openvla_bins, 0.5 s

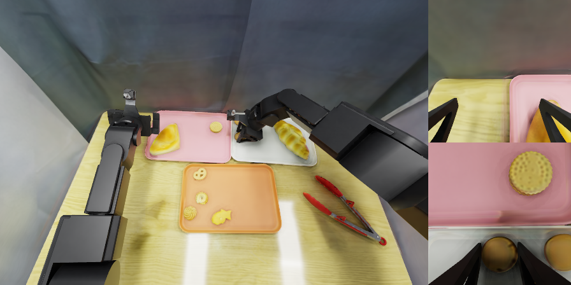R 95 -25 709, -45 42 79, 6 -87 50, 43. L -247 -92 634, -9 -47 88, 99 7 14, 99. Base. Camera 615, 2 -50 -86

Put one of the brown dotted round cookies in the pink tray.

128 126 126 128 129 127 94 128 128 128 128 128 128 252 128 128 128
